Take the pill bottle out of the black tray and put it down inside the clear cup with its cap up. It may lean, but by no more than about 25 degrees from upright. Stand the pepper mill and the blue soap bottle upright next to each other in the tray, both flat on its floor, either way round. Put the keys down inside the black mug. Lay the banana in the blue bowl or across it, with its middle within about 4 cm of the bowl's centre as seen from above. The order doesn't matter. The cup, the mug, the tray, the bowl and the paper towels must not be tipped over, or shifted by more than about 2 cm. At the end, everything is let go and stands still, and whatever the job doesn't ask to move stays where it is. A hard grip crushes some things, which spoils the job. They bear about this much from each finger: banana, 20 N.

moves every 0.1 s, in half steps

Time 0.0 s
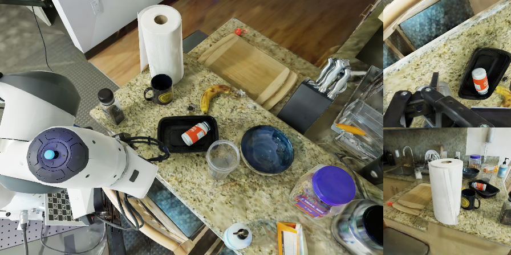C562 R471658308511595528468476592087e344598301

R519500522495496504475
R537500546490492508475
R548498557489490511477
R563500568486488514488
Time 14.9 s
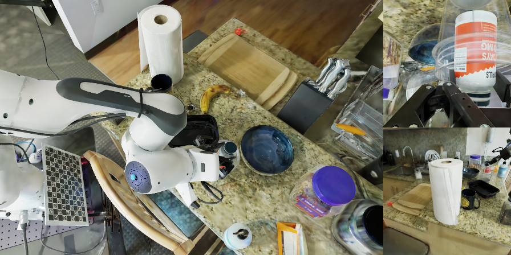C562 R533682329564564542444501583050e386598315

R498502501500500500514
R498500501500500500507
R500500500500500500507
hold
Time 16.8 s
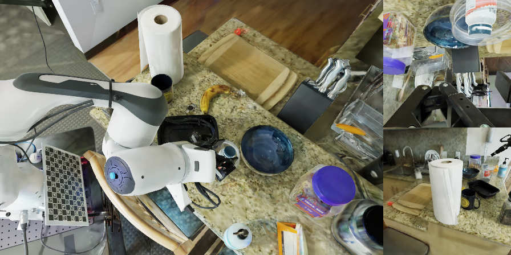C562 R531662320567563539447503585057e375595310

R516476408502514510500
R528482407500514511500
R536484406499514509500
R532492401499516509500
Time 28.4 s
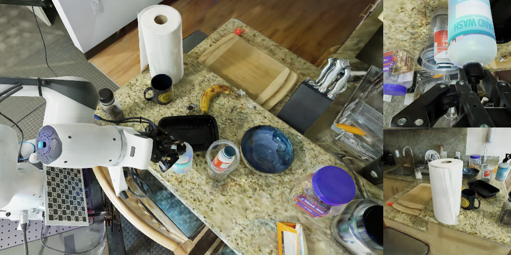C562 R497665326564571529459500591026e342598305

R528502571500498500490
R540500581500496500490
R540498564
R546496568
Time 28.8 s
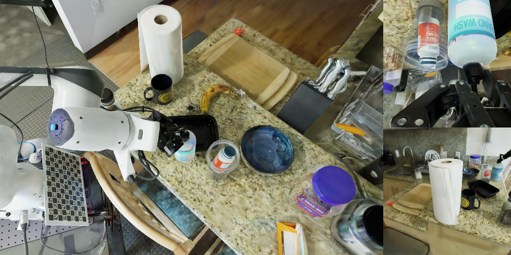C562 R500665336563571530456501590026e347597307

R551496570502498499490
R556494583
R546496568
R549498571503498501490
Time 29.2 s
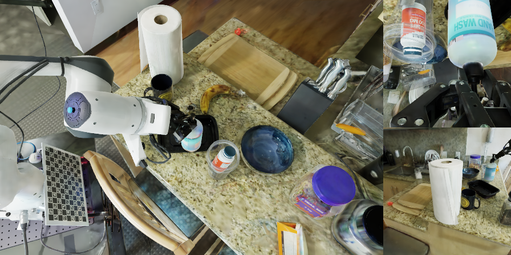C562 R506665346563571532454501589026e354595309

R552500572
R555500581502498499490
R547500565
R537530550
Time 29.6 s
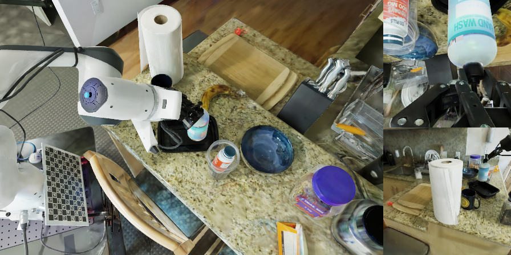C562 R511666356562571533453501588026e361595312

R529554530
R521568520503500501490
R516558513
R510552505
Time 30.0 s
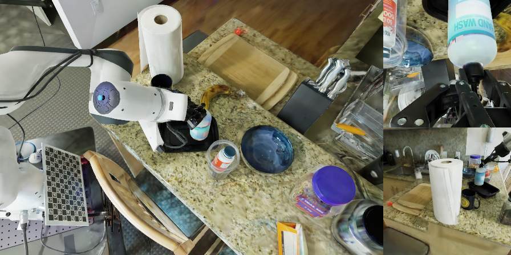C562 R513674359561572533453499588026e368595314

R509540501
R506532500
R504528500
R503524501
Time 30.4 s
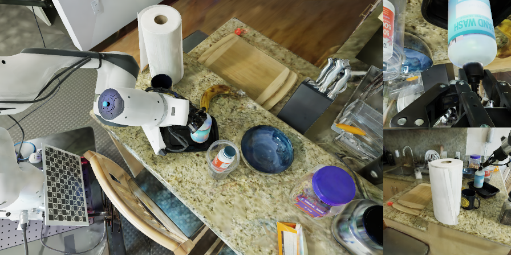C562 R514680359561572534452499588026e371595315

R503522501
R500520500
R500518500
R502518499
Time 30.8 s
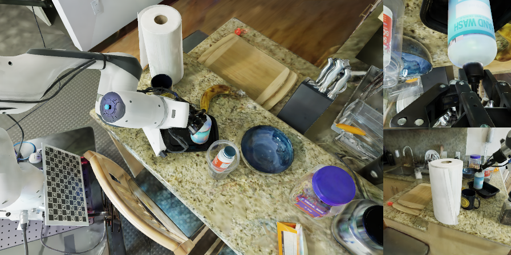C562 R514683359561572534452499588026e373595316

R502514499
R502510499
R502504499
hold
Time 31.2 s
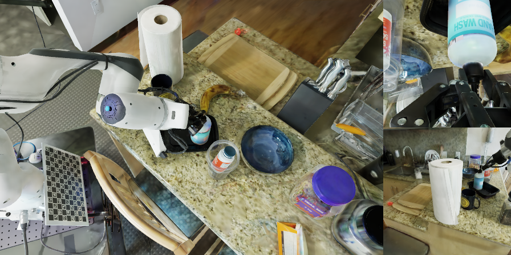C562 R514684359561572534452499588026e374595316

hold
R502502499499500498529
R502502499499500498529
R502502499499500498529
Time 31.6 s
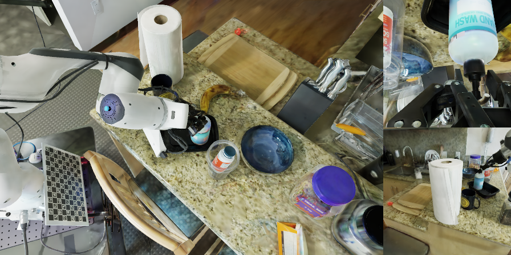C562 R515683359562571534453500588040e374595316

R498506501500500500520
R496510500499500503511
R496510500
R496510500
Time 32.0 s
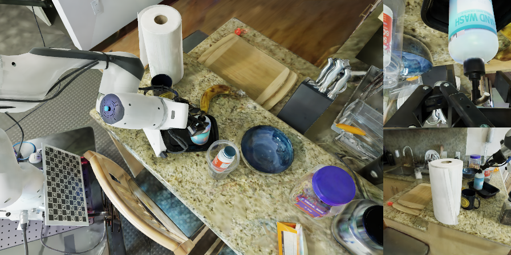C562 R515683359562570534452500588055e374595316

R496508500
R497506499
R497504499
R497502499
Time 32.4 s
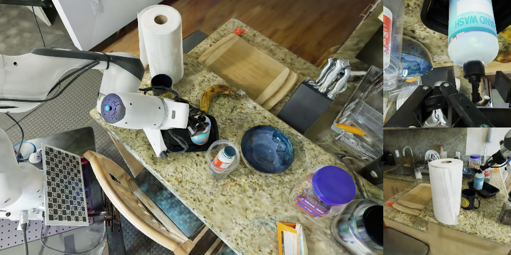C562 R515684359562571533452500588055e374595316

R497502497
R497502497
R476474488
R455448479
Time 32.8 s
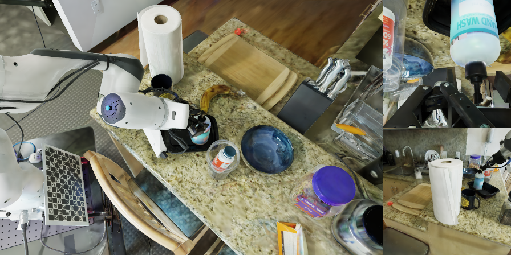C562 R515684358562571532453501588055e373595316

R441406482
R429374489500496504500
R411386503496494512521
R397412512491492516521
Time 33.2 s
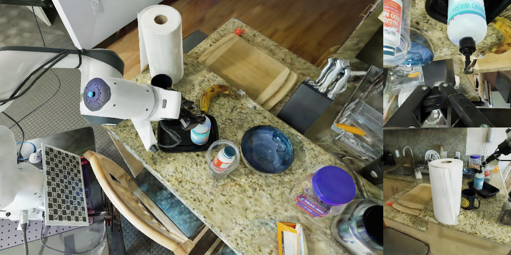C562 R507669357560574532452501588062e360595313

R391442517489492521519
R417470513491494516509
R420478514489494517500
R416480516488494518500
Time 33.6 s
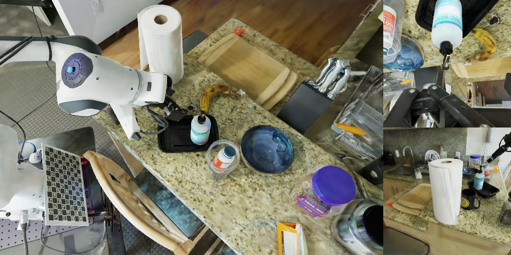C562 R495663360552580530449502586076e348596313

R405476520485492523500
R425476516489494517500
R424472519489494517500
R420474520488492518500
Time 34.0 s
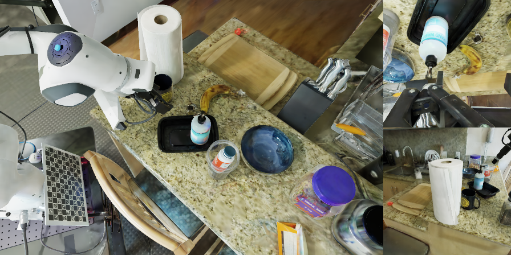C562 R483662363543586525446503584076e340598313

R410476527485490523500
R431476522489492517500
R428478524489492517500
R421482524488492520500
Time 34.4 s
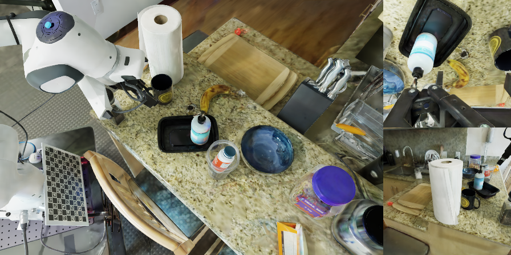C562 R472661365534592520443503582076e335600313

R408486529485490523500
R429484528489492517500
R424486532489490517500
R418492532488490520500
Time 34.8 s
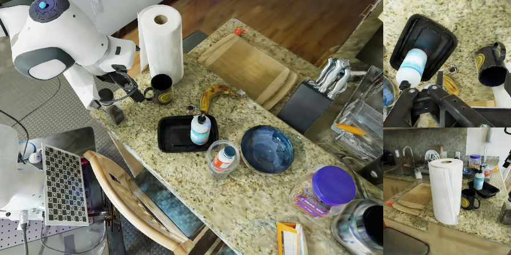C562 R463660368526595515440504580076e333601313

R404496535488488524500
R426492531490490519500
R424494532490490519500
R424496530490490519500
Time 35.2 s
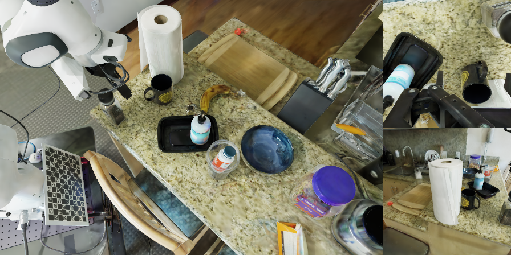C562 R450662371515598509437503578076e331601312

R420498531490490519500
R426498531491490516500
R446492526494492513500
R453492523496492512500
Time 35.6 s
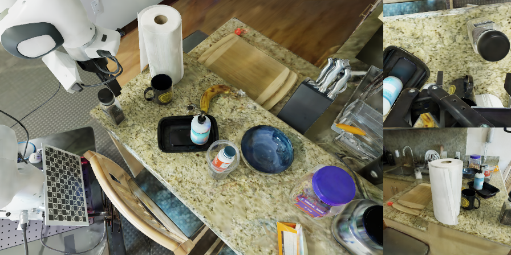C562 R442664374508600504435503576076e331602312

R459490520495494510500
R460490520497494510500
R461490522497494510500
R465490520497494510500
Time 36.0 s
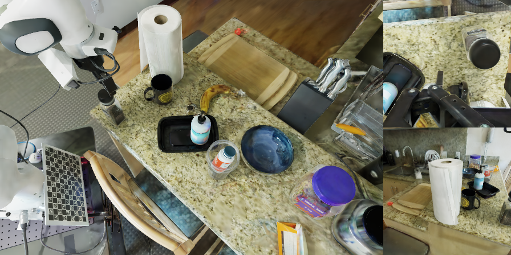C562 R438665375505600501434502575076e330602312

R467490519499494509500
R467490521499494509500
R467490521499494509500
R472488522499494509500
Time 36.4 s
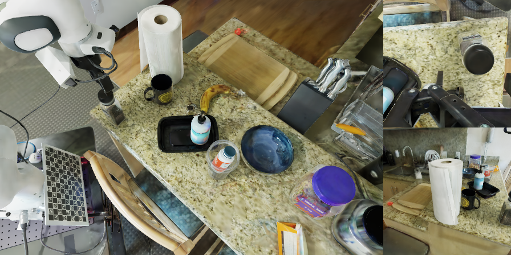C562 R435666375503600499433502574076e330602312

R478486519500494506500
R484486519502494506500
R485486517502496506500
R487486516502496506500
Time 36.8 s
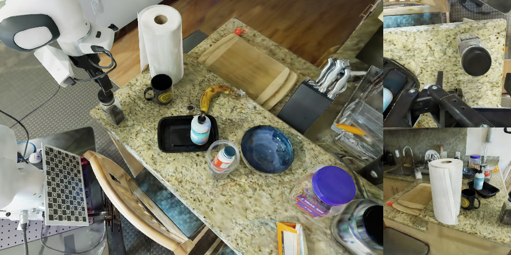C562 R434665376502600499433502574076e330602312

R487486516502496506500
R489488517504496505500
R492492514504496505500
R495498510
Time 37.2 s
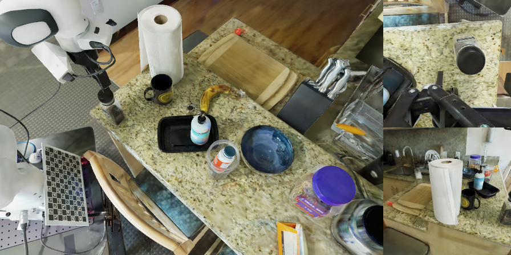C562 R433664377501600499432502573076e331602311

R498500505
hold
hold
hold
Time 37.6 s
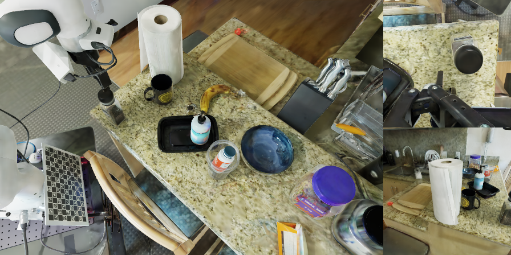C562 R433664378499600500432500573076e332601311

hold
hold
hold
R497528499
R497556499
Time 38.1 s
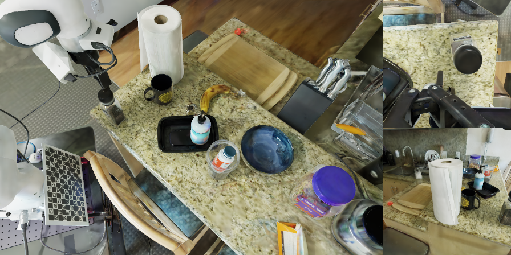C562 R432665378499600500431499573076e332601311

R497584499
R502604499
R504602500
R504600500500500494500
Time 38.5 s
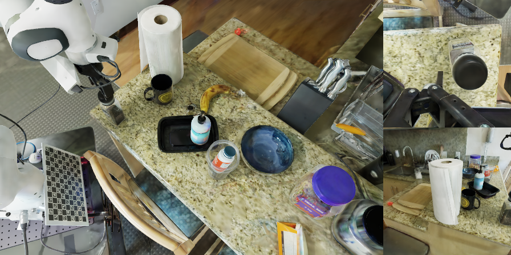C562 R431677378497600500431498573076e333601311

R507594502500500494500
R507574502502500493500
R507554502502500493500
R507532502502502493500
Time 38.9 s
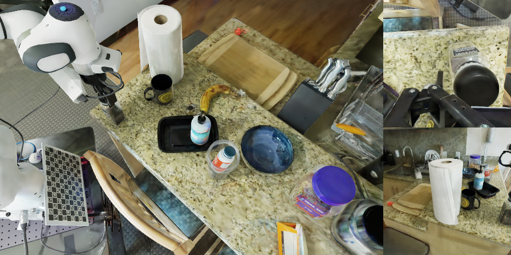C562 R431685377497600499431498573076e333601311

R508520503502500493500
R508514503502500493500
R508512503502500493500
R508512503502500493462
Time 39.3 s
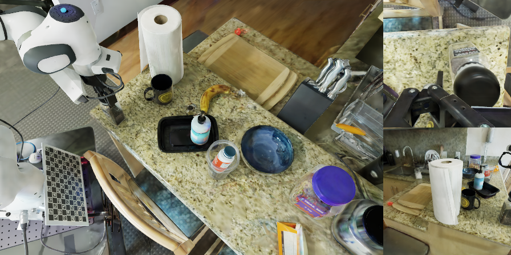C562 R431686378497600500431498572075e333601311

R508512503502500493462
R504512500500500494464
R504508499500502496474
R501502497500502496484
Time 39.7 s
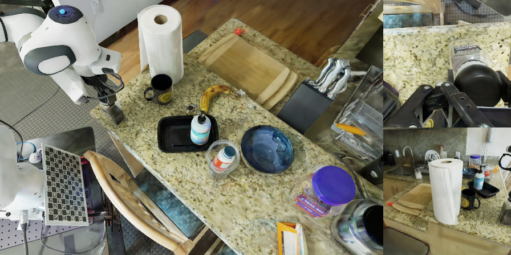C562 R432688378499600500431499572053e333601311

R500504496499502498485
R500504496499502498485
R501504497
R503504497
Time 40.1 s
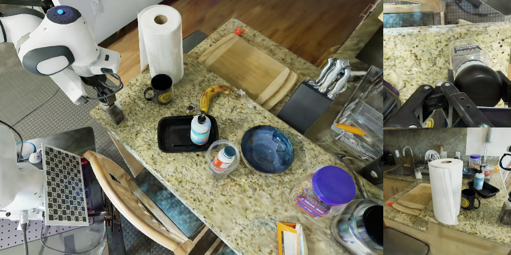C562 R432687378500600500431500572053e332601311

R503504497
R503504497
R503470497
R501438497
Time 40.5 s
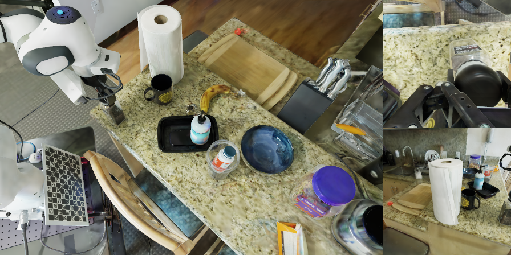C562 R432687378500600500431500573053e332601311

R501412497
R499386498
R497400499
R499424496
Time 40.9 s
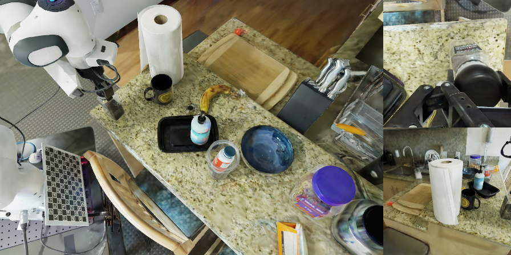C562 R432678379501600501432500573053e330602311

R499450492
R498464490
R498468490
R498470494
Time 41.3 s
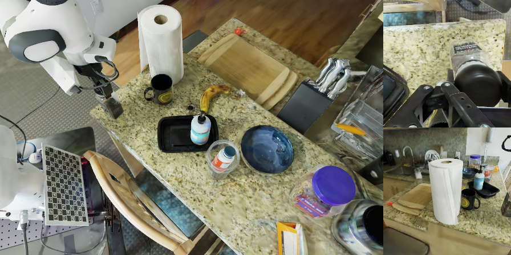C562 R432675378501600500432500573053e330602311

R497480499
R498492501
hold
R497506503
